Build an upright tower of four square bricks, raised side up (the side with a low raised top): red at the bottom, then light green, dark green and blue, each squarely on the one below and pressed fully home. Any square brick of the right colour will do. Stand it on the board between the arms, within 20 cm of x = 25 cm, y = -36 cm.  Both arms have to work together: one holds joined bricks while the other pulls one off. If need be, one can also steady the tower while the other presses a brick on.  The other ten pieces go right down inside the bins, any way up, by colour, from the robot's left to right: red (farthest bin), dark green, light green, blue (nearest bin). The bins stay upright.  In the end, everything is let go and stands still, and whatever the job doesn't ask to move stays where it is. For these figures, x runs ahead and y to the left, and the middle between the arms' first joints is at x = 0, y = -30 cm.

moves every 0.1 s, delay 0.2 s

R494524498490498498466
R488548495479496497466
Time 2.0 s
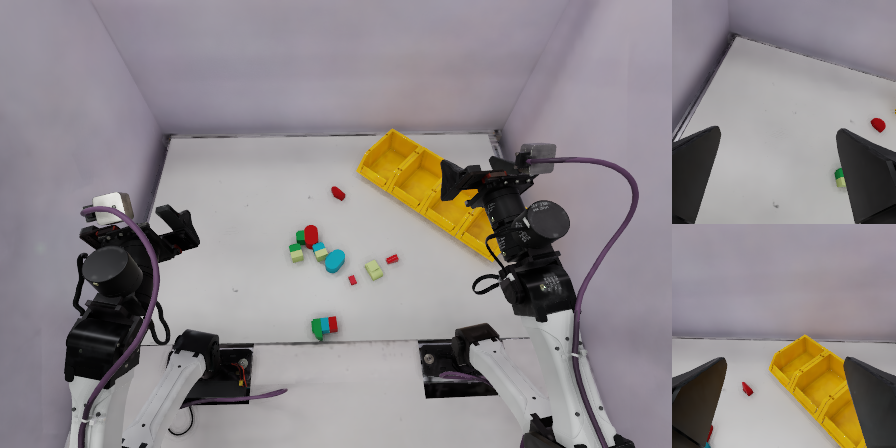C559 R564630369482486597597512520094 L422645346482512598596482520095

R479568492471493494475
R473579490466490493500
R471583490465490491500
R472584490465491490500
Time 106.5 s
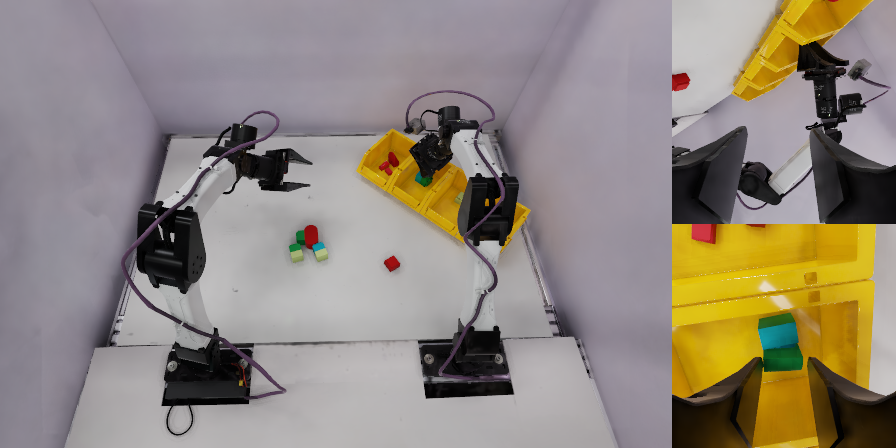C559 R572725438477588541574489567031 L484691407569564534508446584052

R501516497497500500470
R500515497497500500470
R500515497497499500490
R501516497497499500490
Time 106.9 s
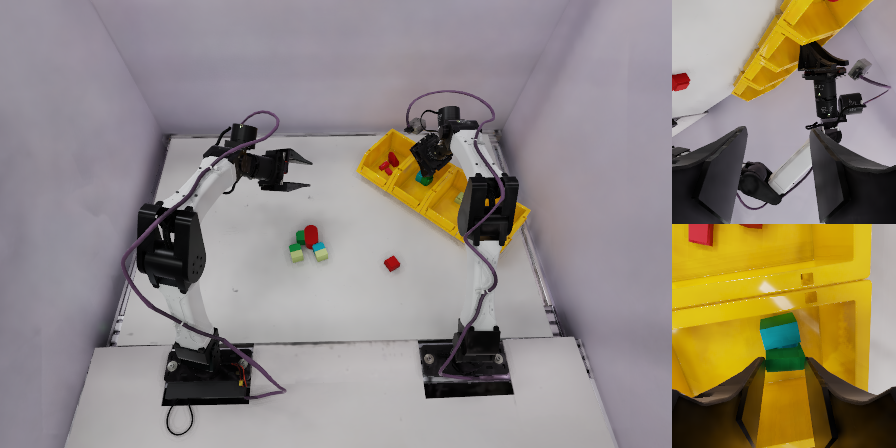C559 R572725438477588541574489566031 L484691407569564534508446584052

R500516496497499500490
R501515496497499499490
R501516496497499499490
R501515496497499499490
R501515496497499500490
R500515496497499500490
R500515496497499500490
R501515496497499499490
R501515496497499499490
R501515496497499499490
R500515496497499500490
R500515496497499500517
R500515496497499500517
R501515496497499500516
R500508497
R500496501
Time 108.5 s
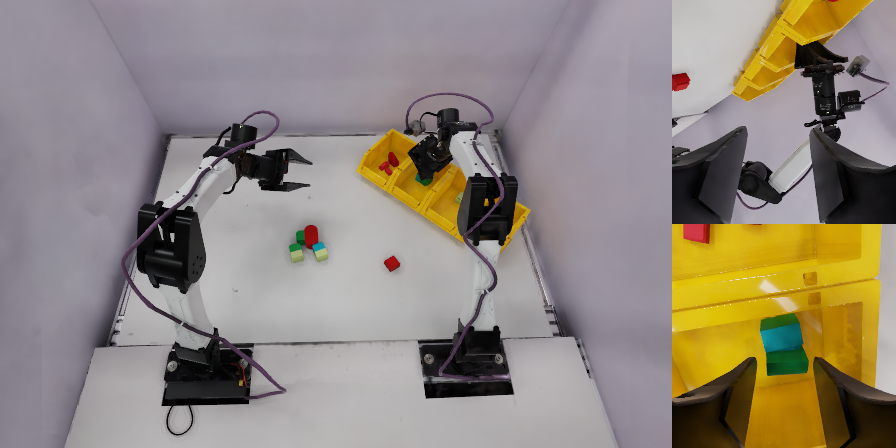C559 R572731437478590537575491566046 L484691407569564534508446584052

R500489503
R500489503
R501489504
R502489505
R502489505
R501489505
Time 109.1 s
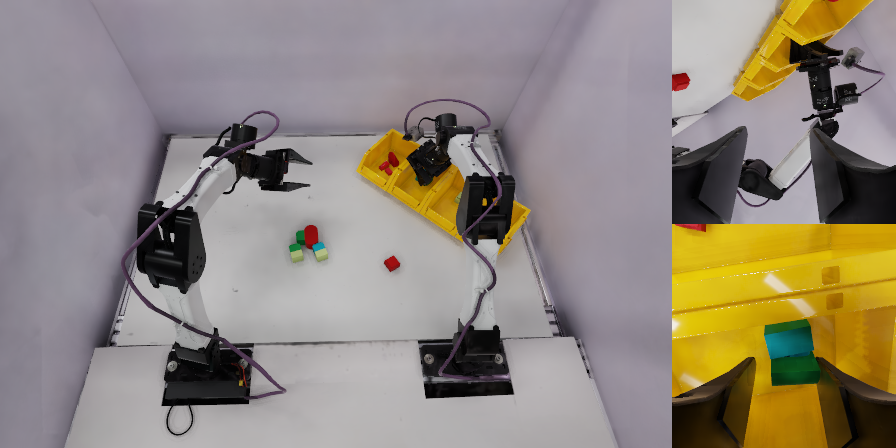C559 R572732437478590537574492566046 L484691407569564534508446584052

R501491504
R501492503
R501494502
R501496500
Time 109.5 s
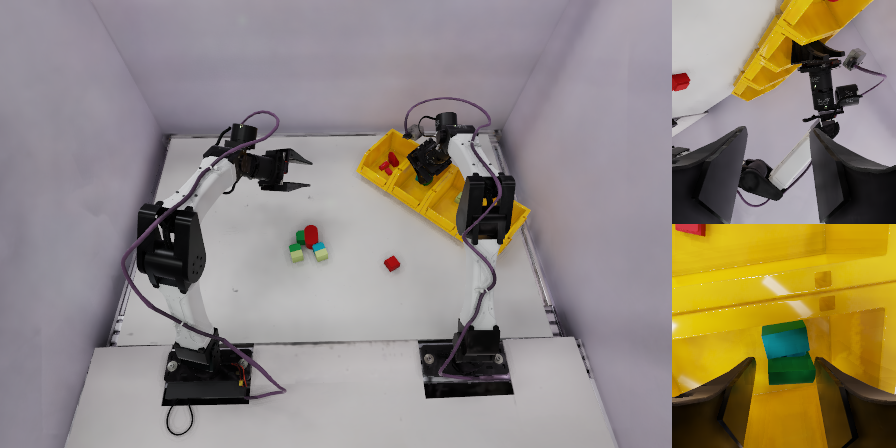C559 R572730438478590539574490566046 L484691407569564534508446584052

R500498498
R499499498
hold
hold
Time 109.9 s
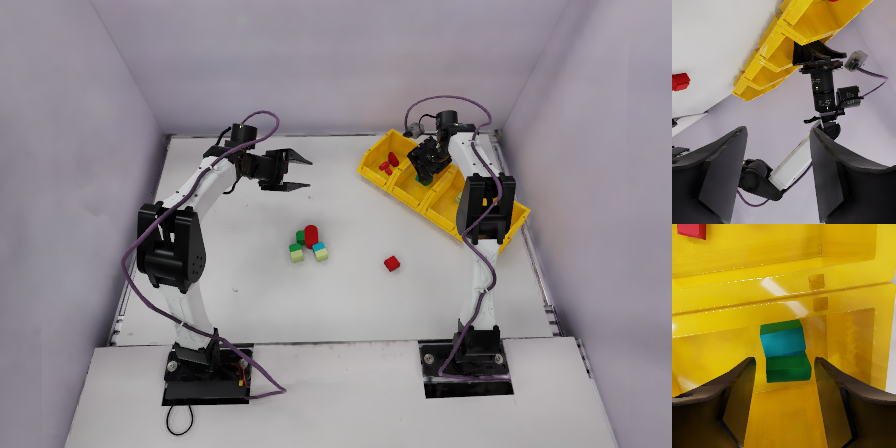C559 R572730438478590538574490567046 L484691407569564534508446584052

hold
R499499500500500500460
R500499500500500500460
R500499500500500500466
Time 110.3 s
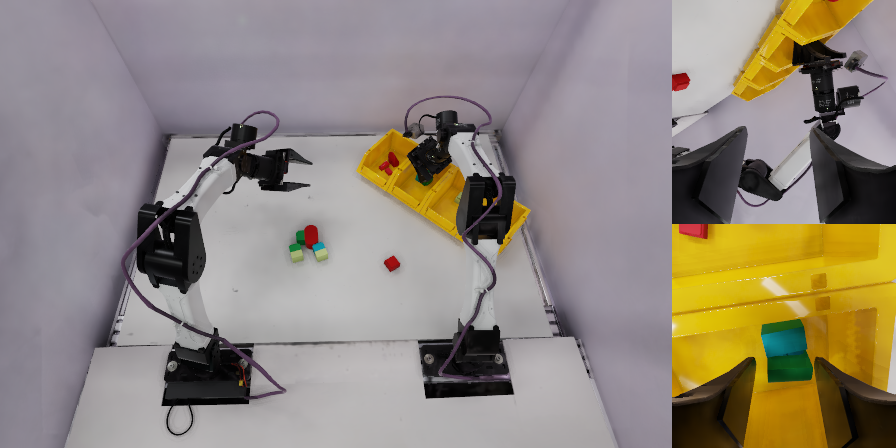C559 R572730438477590538574490567034 L484691407569564534508446584052

R501499500500500500470
R500499500500500500470
R500500500500500500470
R499494497499500500490
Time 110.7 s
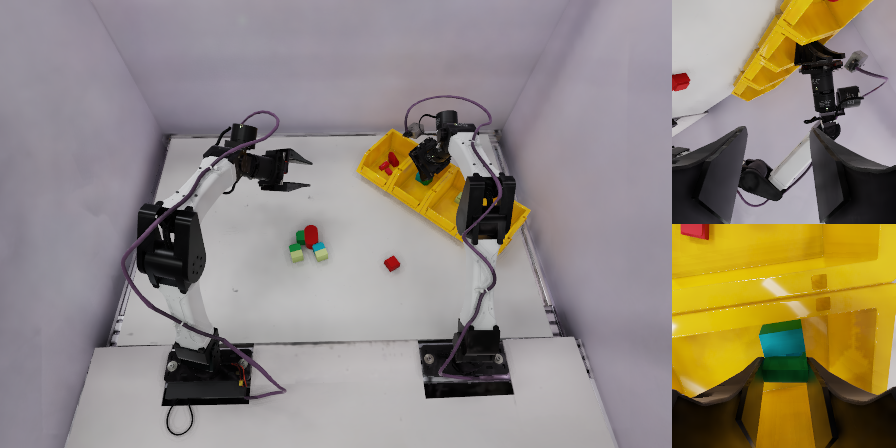C559 R572729438477590538574491567031 L484691407569564534508446584052

R499489494498500500490
R498483493
R498479495
R497475494499501500490
R497472494
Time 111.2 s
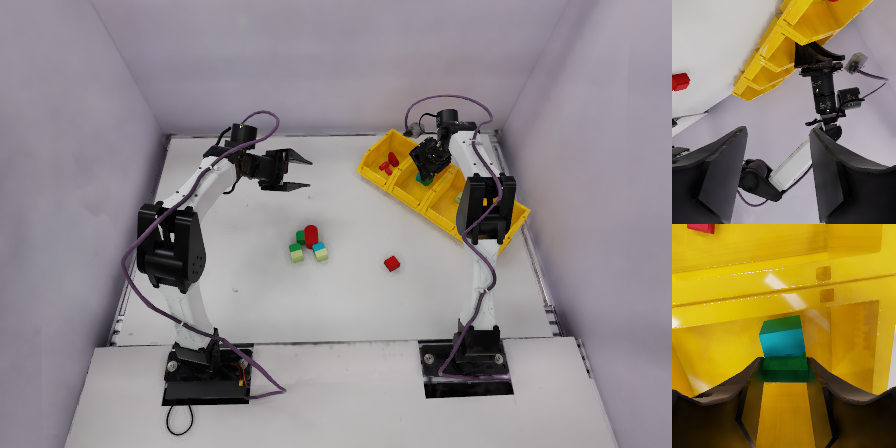C559 R572727436477590536574492567031 L484691407569564534508446584052

R495467493
R494466491
R492462490
R490458491
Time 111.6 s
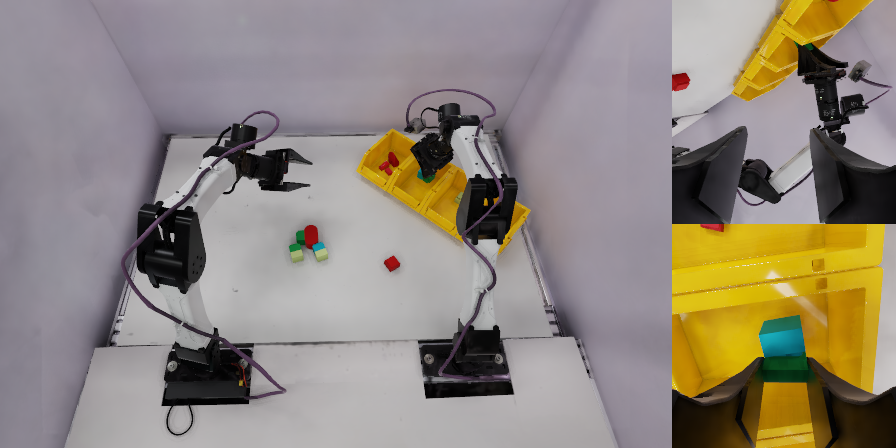C559 R572721435477591534574493567031 L484691407569564534508446584052

R490458495503501499490
R490460497504501499490
R493472496
R496482496
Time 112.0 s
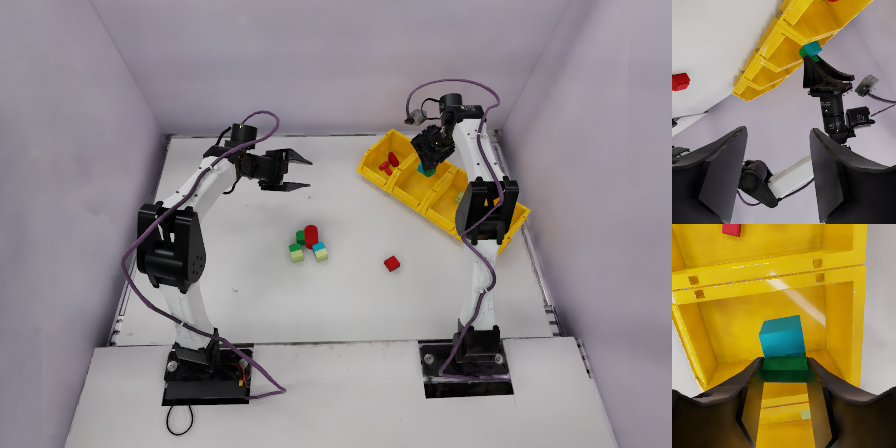C559 R570712435476590537573492568031 L484691407569564534508446584052

R499490496
R499491498
R499491499
R499490500
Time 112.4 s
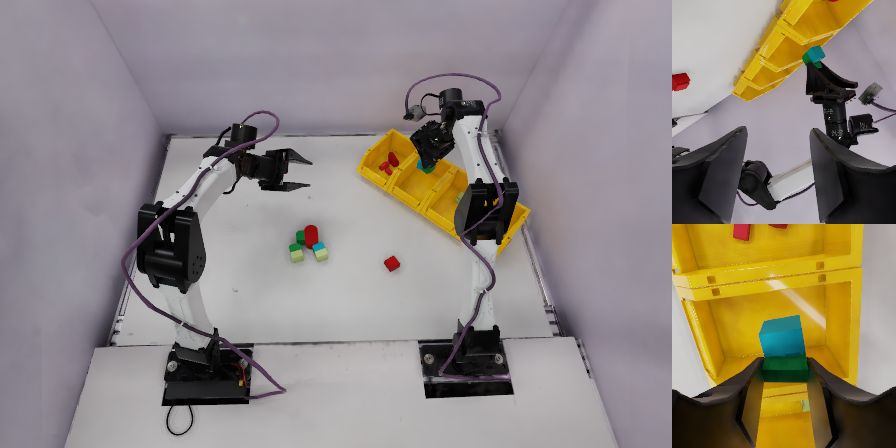C559 R569710434476590536573492568031 L484691407569564534508446584052

R499491501
R499492501
R500494501
R501497501
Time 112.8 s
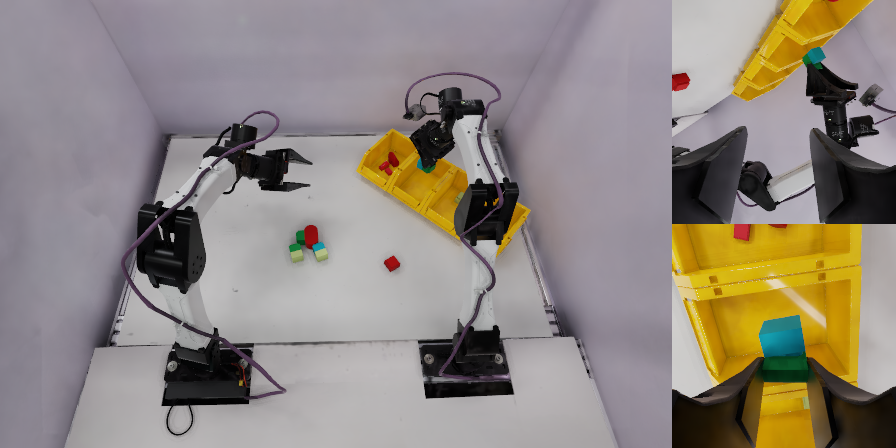C559 R569708434477590537574491567031 L484691407569564534508446584052

hold
hold
hold
R490491507505496502490 L495493507494500495516
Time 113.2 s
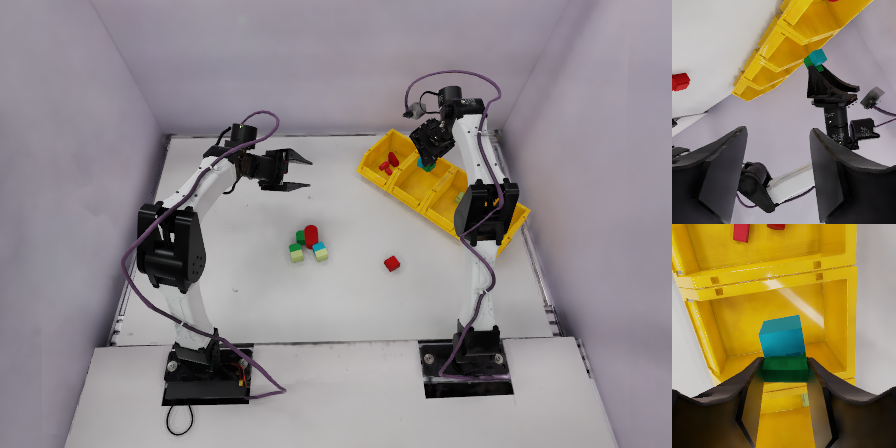C559 R569707434478590538574490566031 L484691407569564534508446584052

R480481513510493503490 L490486513488502491516
R454476508514485504490 L483478531488501488512
R431473502516478506490 L479479545489499487500
R411474494518472507490 L488494539490500489500
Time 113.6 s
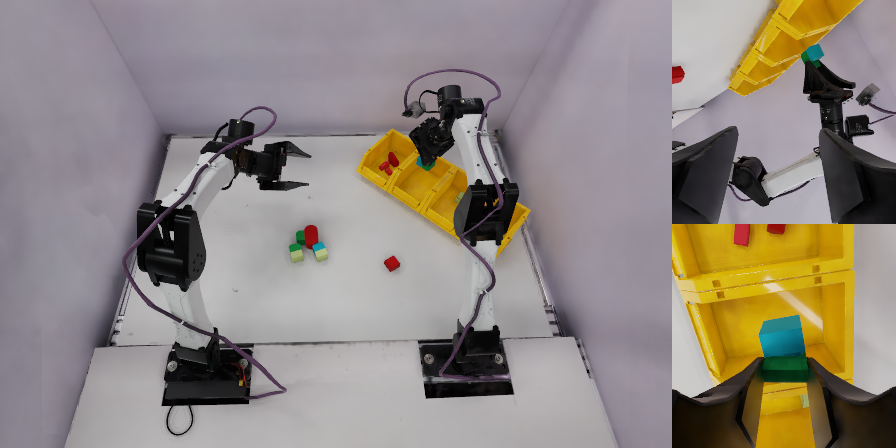C559 R566705435477588541573487567031 L482685413572561534505447585067

R402477493518469508490 L499504530490501491500
R402484494518469509490 L511513514491502494500
R405488496517469509490 L516516506491503496500
R408492495516470509490 L514515499492503497500
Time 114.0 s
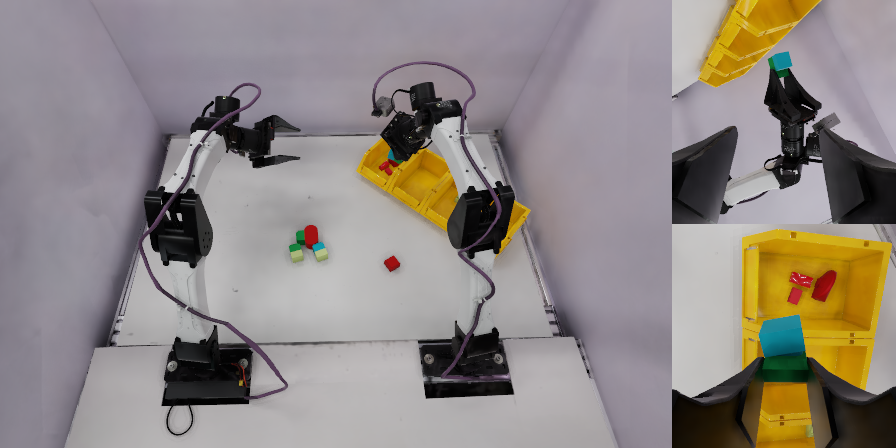C559 R534693430458578547550477583031 L477682426576556534499450586067

R409491493515471509490 L512511499494503497500
R420492493514474508490 L508509499495502497500
R430495494512477507490 L505507500495501498500
R448499499509482506490 L504508500495501498500
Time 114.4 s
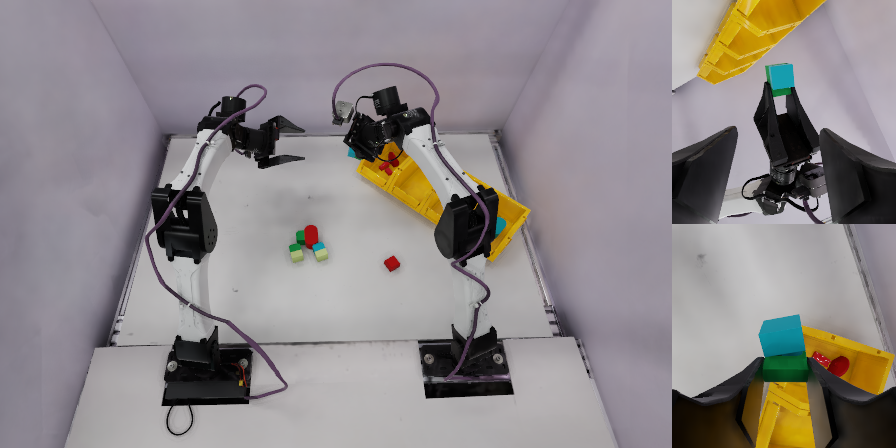C559 R511689427443569544532469589031 L480684426577556531500451587067

R461502503507486505490 L504508500496501498500
R475508507504491503490 L504507500496501498500
R483517508501493502490 L503505499497501499500
R488524507499495500490 L503502499
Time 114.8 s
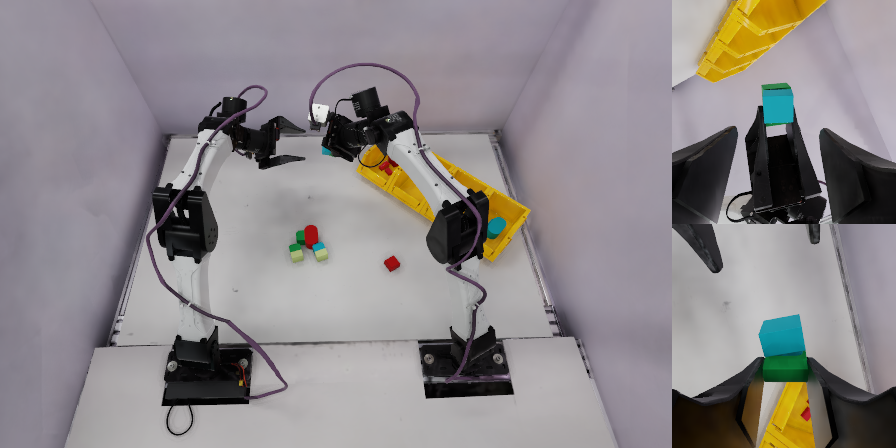C559 R499682425434561543522461589031 L480685426577556530499454589067

R489526507498495500490 L501499499
R490525507498496500490 L500498499
R490524506498496500490
R492523505498496500490
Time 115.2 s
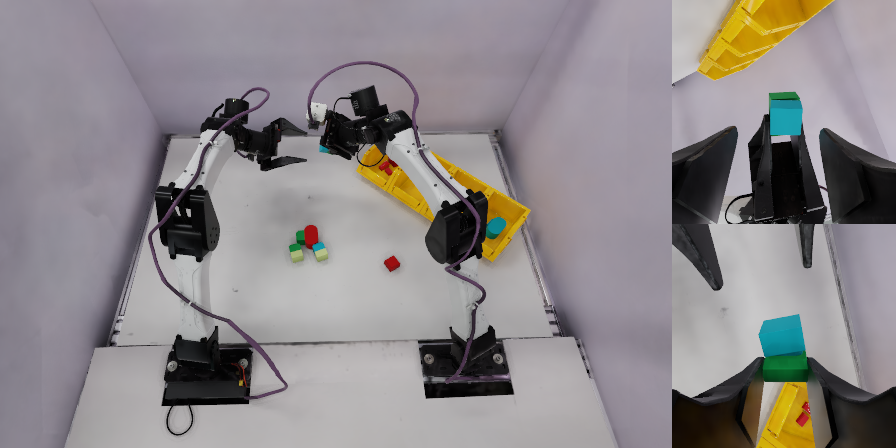C559 R498682425433561543521461589031 L481686426578556528500455589067

R494515503499497500490
R497505501
hold
hold
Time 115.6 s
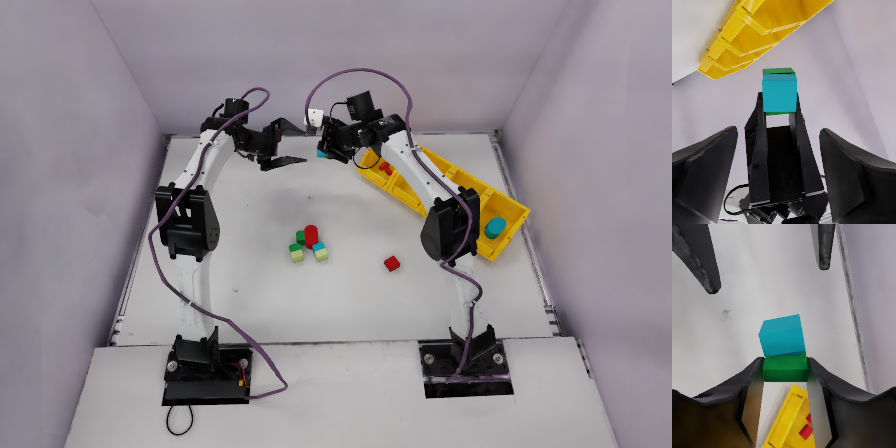C559 R496689427432562539518462591031 L481686426578556528500455589067

R501500498
R502501498
R502501498
R502501498
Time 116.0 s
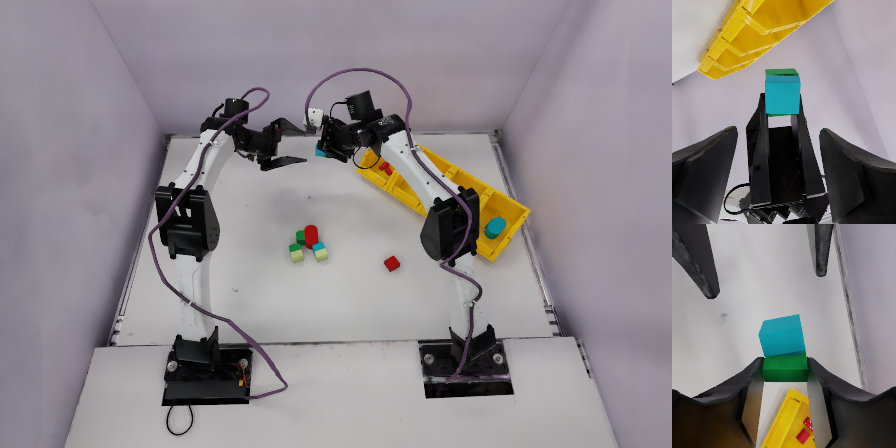C559 R495688427431561539518462591031 L481686426578556528500455589067

R502500498
R502499498
R501498499
R501496499
R501495499
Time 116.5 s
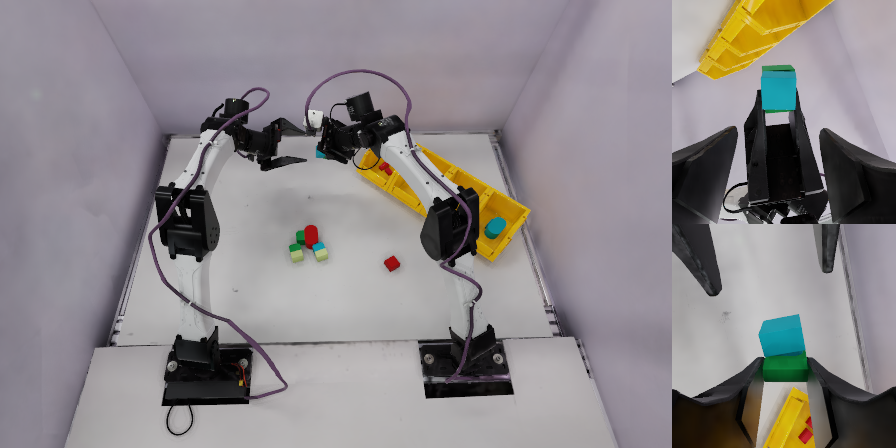C559 R495690426432562539518463591031 L481686426578556528500455589067

R501495500
R501495500 L506504504501499499500
R501495500 L513509509
R501495499 L518514510500499498500
R501495500 L521520510
R501495499 L519524510
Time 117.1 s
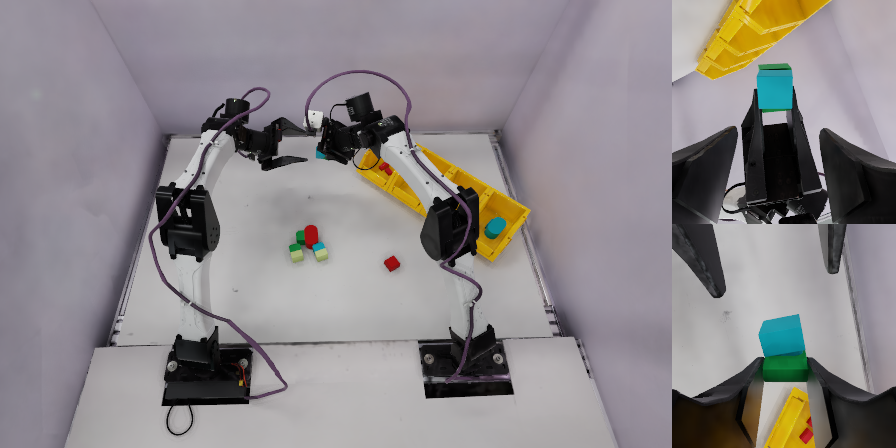C559 R495690426432562539518463591031 L483685426578555529499454589067

R501495499 L516527511
R501495500 L513526510498498501500
R501496500 L512525510
R500498500 L508521508
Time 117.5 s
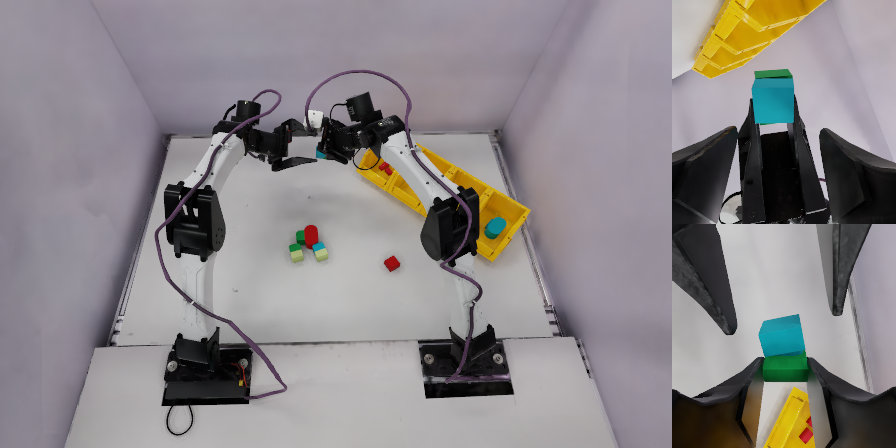C559 R496689426431562539518462591031 L489688427580553528499455589067

L504519508498498501500
L501518507498498502500
L499518507498498502500
L499516507499498502500
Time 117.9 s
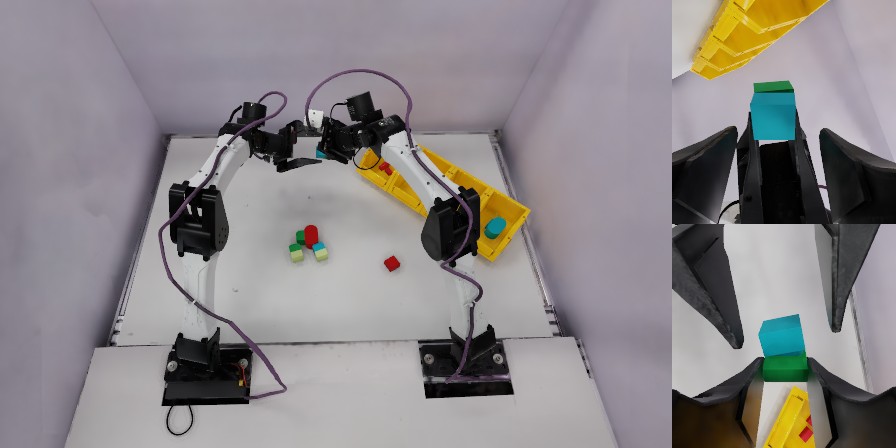C559 R496689426432562539518462591031 L491690427580553528499455589067

L499514506
L499512506499498501460
L500509504500498501460
L500506502500499501460
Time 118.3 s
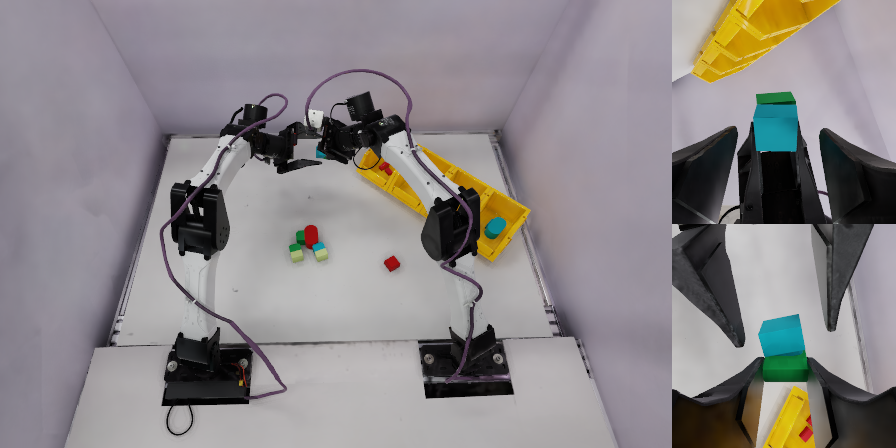C559 R496689426431562539518462591031 L491692429579554528499456590056

L500503501500499501468
L498503500499499501469
L499503500499499501469
L499503500
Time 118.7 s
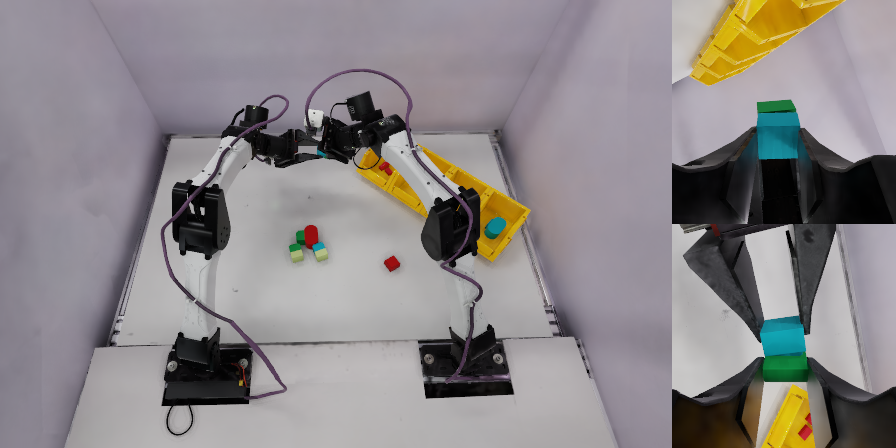C559 R496689426432562539518462591031 L491693429579554528498455590031

L493501499
L487499498
R498499500 L482497497
R498499501 L476495496
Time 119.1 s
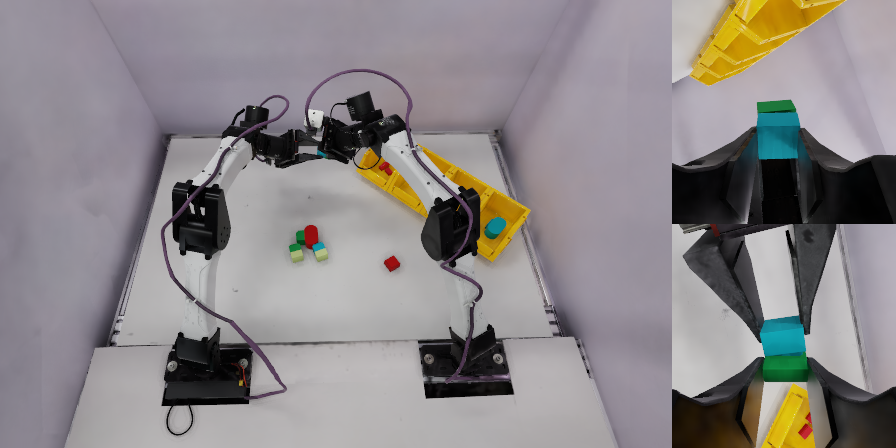C559 R496689426432562539518462591031 L491693429580554528499456590031

R499499501 L470493496
R500499502 L466491495
R503499503 L469491496
R504500503 L474492498501498503490
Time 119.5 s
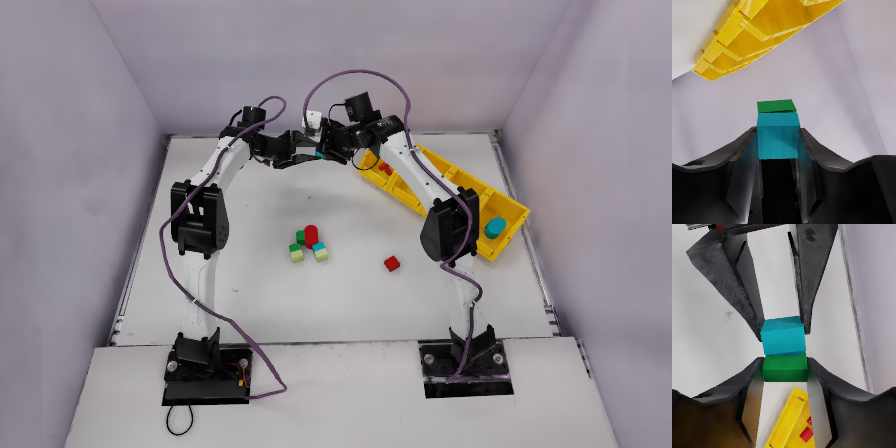C559 R494689425431562538516462591031 L489693428581552526499457590031

R505501503 L484489496
R504501503 L497483492503503500490
R503502502 L502482491503504499490
R501502500 L502481491503504498490
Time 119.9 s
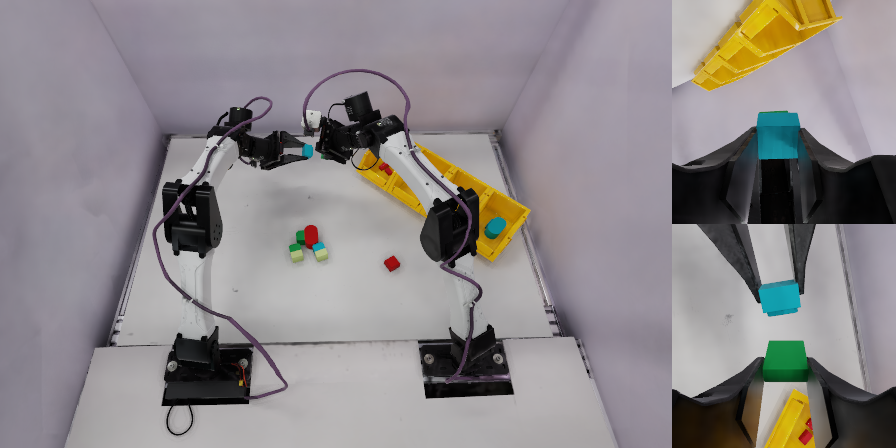C559 R495688426431561539517462591031 L481696430577557529496458591031

R500502499 L502480493503503498490
R500502499 L502480495503502498490
R500502499 L502480496503502497490
R500502499 L503484498503502497490
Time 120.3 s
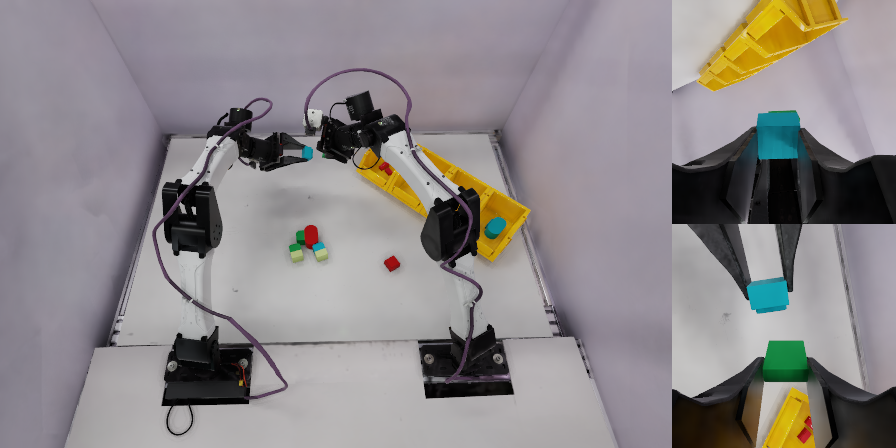C559 R495688426431561539517462591031 L480695428577557528498459591031

R500502499 L502490499502501498490
R500502499 L502496501
R500502499
R500502499
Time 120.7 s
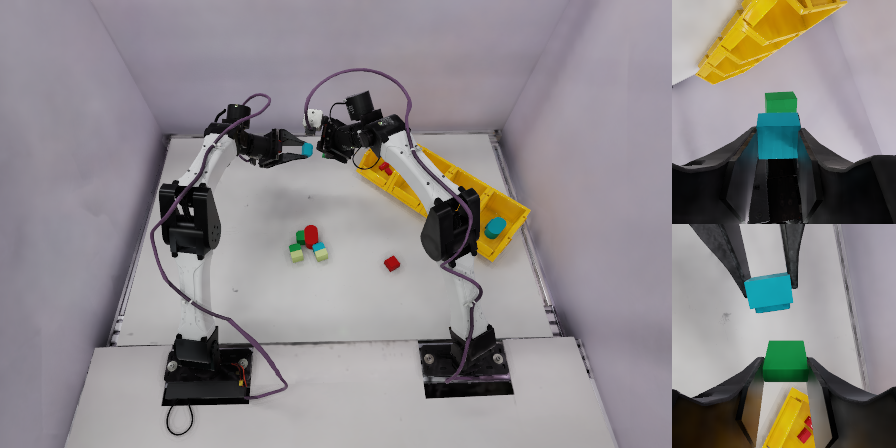C559 R495688426431561539517462591031 L481691428578555528498457590031

R500502499
R521508501495509497490
R542515503492517494490
R568521505488525490490
R587525507486530488490
R595525507485533487490
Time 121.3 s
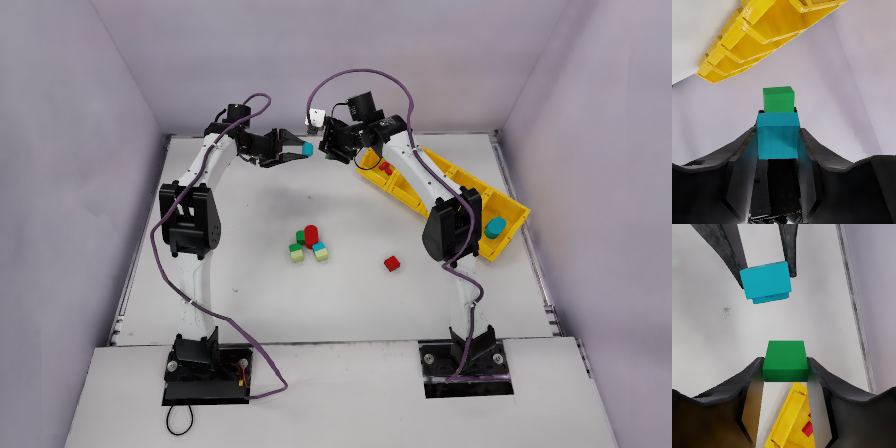C559 R502690427437565542525465591031 L481691427579555528498456590031

R597529504484533487490
R595531500483533486490
R593532498483532486490
R592531499484532487490
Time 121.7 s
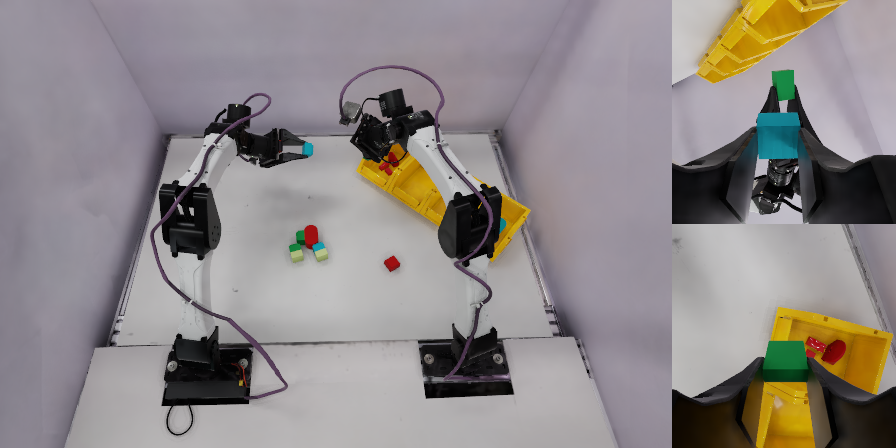C559 R530695431458575551549472583031 L481691427579555528498456590031

R590530502485531488490
R583533510488528489490
R575539518490526491490
R555555516490519492490
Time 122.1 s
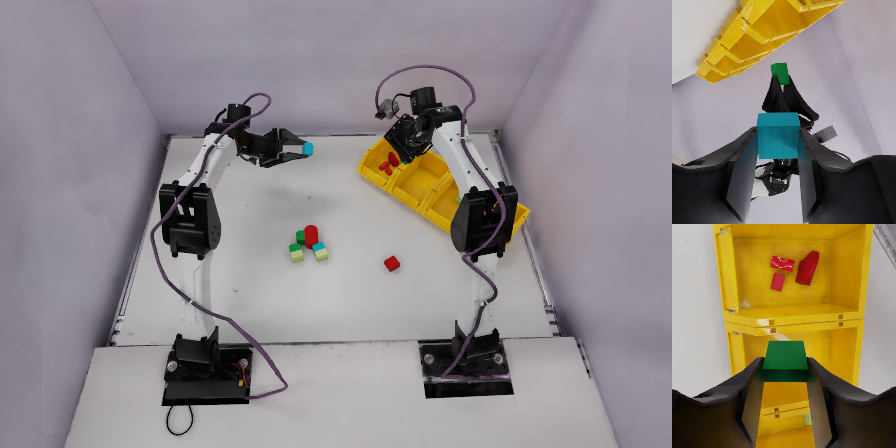C559 R559698435482583553571474565031 L481691428579555528498456590031

R537566512490514494490
R520569506491508495490
R509569504493504496490
R505564501493503497490
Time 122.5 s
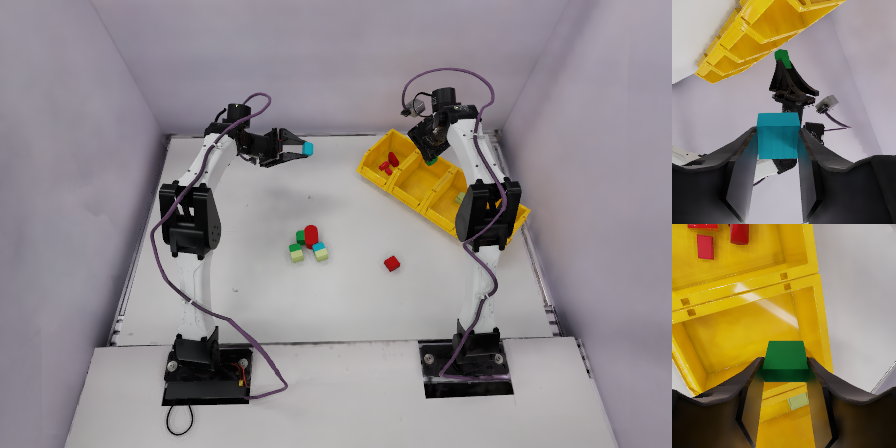C559 R571709439492586550578474557031 L481691428579555528498456590031

R505558500493502497490
R504544500494502497490
R504534499495502497490
R504528497495502497514
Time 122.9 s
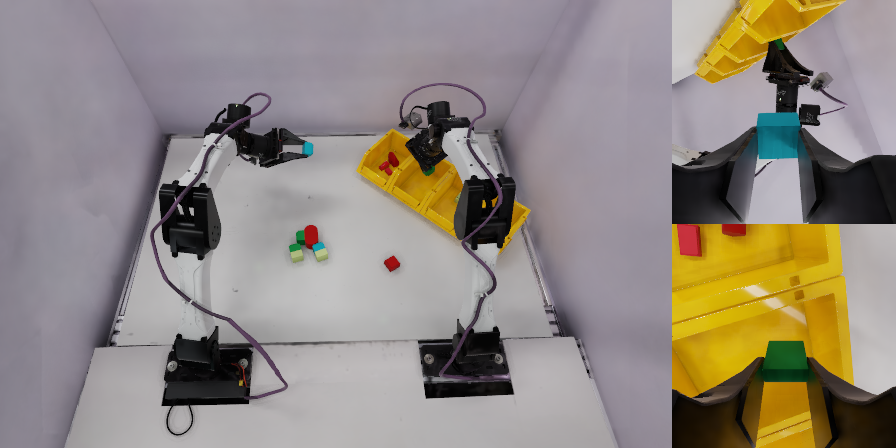C559 R571720439492588548578476557031 L481691428579555528498456590031

R505526496495502497512
R505527495494502497511
R505527494494502497500
R504525494494502497500
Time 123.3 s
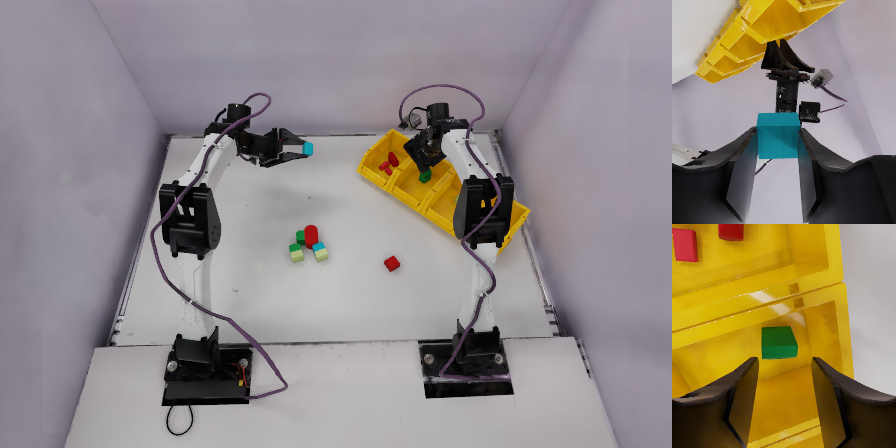C559 R571721440493587548578475557042 L481691428579555528498456590031

R503519494495501498500
R501508497
hold
R499497499
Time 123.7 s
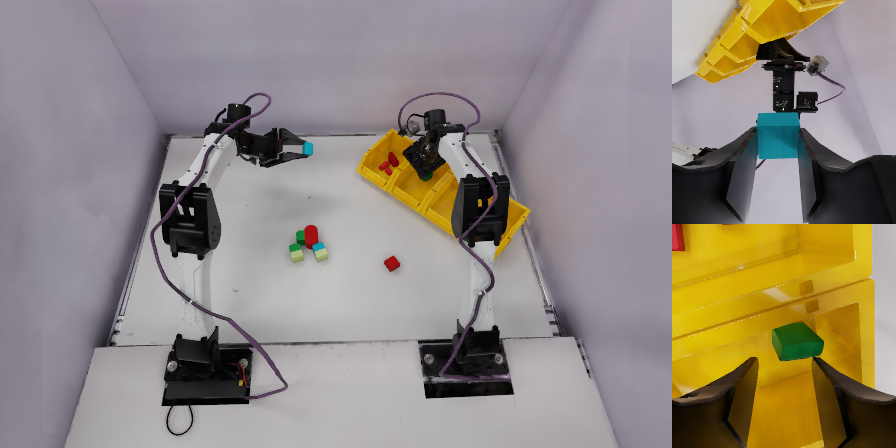C559 R573728439496590544579476557042 L481691428579555528498456590031

R499497499
R499497499
R499497499
R499497499
R499497499
R499497499
R499497500
R499497500
R499497500
